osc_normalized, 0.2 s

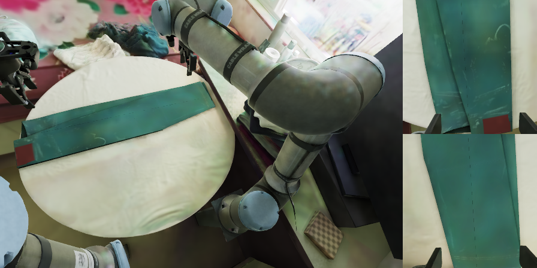R 633 -274 231, -9 -1 -100, 100 -3 -9, 87. L 593 276 223, -9 -1 -100, -100 3 9, 87. Camera 87 -12 749, 37 -34 -86, -37 -91 20

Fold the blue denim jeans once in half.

[-0.091, -0.014, 0.058, -0.003, -0.029, -0.009, -0.99, -0.044, -0.010, 0.069, -0.003, -0.035, -0.002, -1.00]
